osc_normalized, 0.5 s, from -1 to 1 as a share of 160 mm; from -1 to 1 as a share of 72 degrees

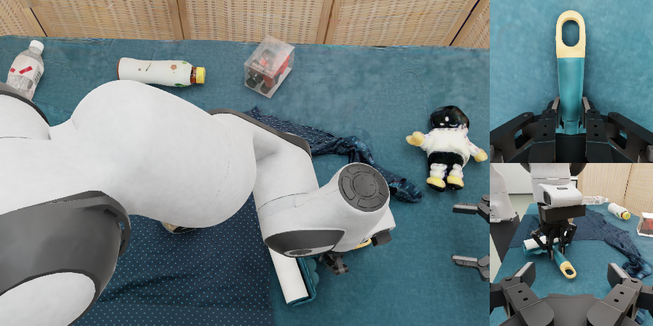R 329 -415 142, 13 94 -31, 99 -14 0, 85. L 310 -203 26, 0 0 -100, -93 -36 0, 24. Camera 87 -69 867, 43 4 -90, 9 -100 0

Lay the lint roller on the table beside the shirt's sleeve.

[-0.002, -0.002, 0.000, 0.000, 0.000, 0.000, -1.00, -0.038, 0.001, 0.144, -0.002, 0.000, 0.000, 0.99]
